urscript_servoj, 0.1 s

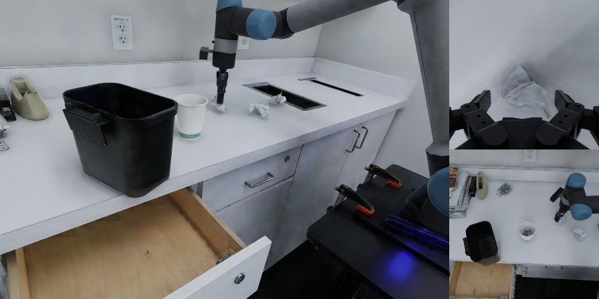R joints -177 -58 82 -114 -90 -47, 673 169 46, -1 0 -100, 76 -65 -1, 85. Camera 30 754 329, 62 -61 -49, -66 -75 11
servoj([-3.0884, -1.0191, 1.4351, -1.9845, -1.5720, -0.8163])
rq_move(0)

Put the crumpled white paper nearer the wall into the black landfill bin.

servoj([-3.0870, -1.0038, 1.4572, -2.0210, -1.5724, -0.8178])
